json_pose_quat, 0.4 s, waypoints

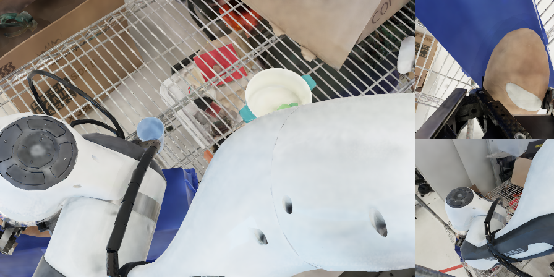R 687 414 153, 33 21 -92, -54 84 -1, 55. Camera 340 332 864, 35 -26 -90, -60 -80 0
{"arm": {"position": [0.687, 0.414, 0.153], "rotation": [0.191, -0.278, 0.940, 0.054], "gripper": 0.055}}

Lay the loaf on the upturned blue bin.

{"arm": {"position": [0.685, 0.413, 0.155], "rotation": [0.190, -0.279, 0.940, 0.055], "gripper": 0.015}}
